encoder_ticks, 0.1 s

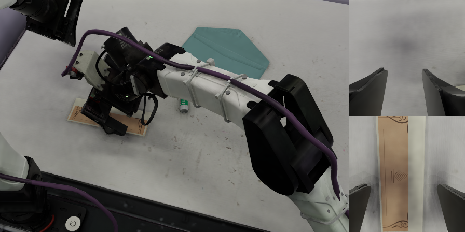R joints 61 141 118 -33 -19 -25, 255 227 28, -1 64 -77, 100 3 1, 90. L joints 15 93 69 -35 11 18, 372 382 105, 53 -6 -84, -12 -99 -1, 46. Camera -120 -10 702, 50 13 -86, 26 -97 0
2737,3655,3396,1674,1835,1760,90,2218,3110,2828,1648,2178,2256,46

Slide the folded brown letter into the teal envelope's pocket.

2739,3669,3389,1681,1835,1763,91,2218,3110,2828,1648,2178,2256,46
